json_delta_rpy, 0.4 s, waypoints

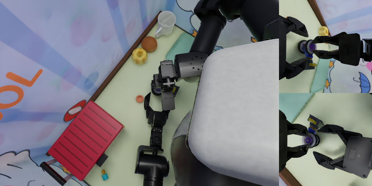R 232 -134 79, 3 -4 -100, 77 64 0, 29. L 216 -106 70, 44 -83 -35, -88 -47 0, 76. Camera 200 85 871, 12 -17 -98, -82 -58 0

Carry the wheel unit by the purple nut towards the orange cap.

{"right": {"position": {"x": -1.7, "y": 1.0, "z": 0.1}, "rotation": {"roll": 0.1, "pitch": 0.1, "yaw": 0.1}, "grip": 0.33}, "left": {"position": {"x": -14.2, "y": 61.3, "z": 3.4}, "rotation": {"roll": 0.1, "pitch": -0.1, "yaw": 6.2}, "grip": 0.83}}
